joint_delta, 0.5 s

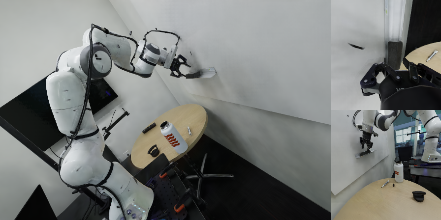R joints -9 28 47 -101 -56 135 -24, 650 352 393, 51 -3 -86, -86 -2 -51, 63. Camera 251 -608 654, 13 92 -36, 78 -32 -54

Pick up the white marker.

R537461527471560399545499
